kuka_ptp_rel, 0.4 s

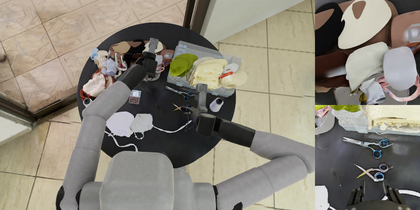R joints 90 68 -116 -129 131 3 -53, 386 -178 95, 49 14 -86, -8 -97 -21, 37. L joints -74 -4 88 -32 -127 56 54, 584 33 35, 20 7 -98, -18 -98 -11, 18. Camera 69 -21 1147, 30 -1 -95, 1 -100 1

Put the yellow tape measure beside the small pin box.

R: GRIP(37.6)
L: PTP_REL {A1 -0.31, A2 -2.71, A3 0.97, A4 4.68, A5 2.18, A6 0.52, A7 -3.75}
L: GRIP(42.7)
